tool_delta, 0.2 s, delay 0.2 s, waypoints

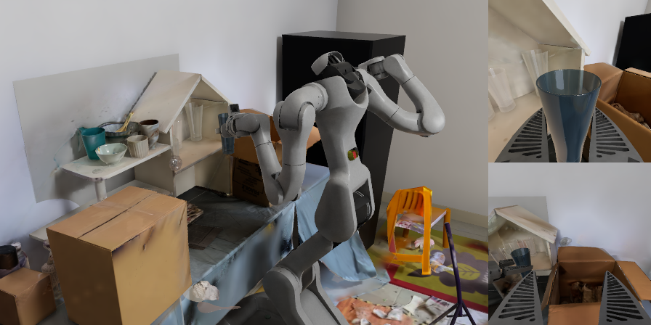R 268 391 2000, -77 37 52, 56 2 83, 118. L -75 565 1956, -22 34 91, 97 -2 24, 84. Camera 956, 0 34 94, 100 0 0

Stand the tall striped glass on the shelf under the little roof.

L537472548506503495494
